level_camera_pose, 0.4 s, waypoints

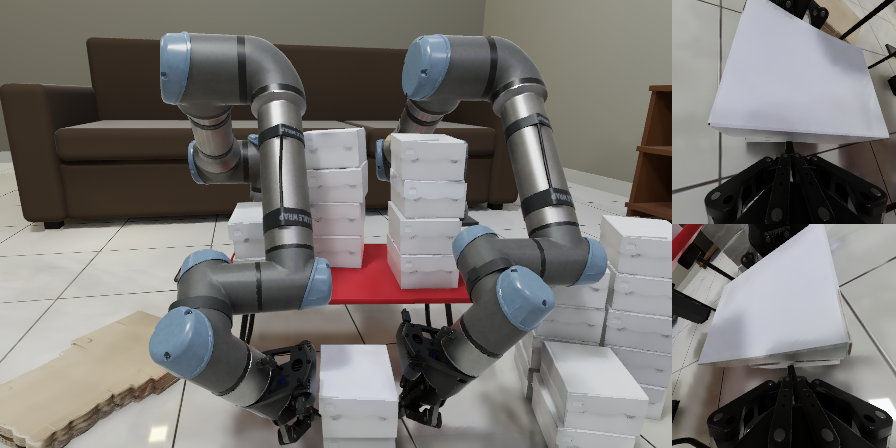R -28 510 603, 52 73 44, 4 50 -87, 0. L 111 504 607, -47 84 27, -5 -33 94, 1. Camera 569, 0 28 96, 100 -1 0
R493627401552573544504550413000 L528626402453584527495467594001

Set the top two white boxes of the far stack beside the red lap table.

R493628402552573544504550413000 L527627403453584528495466594000
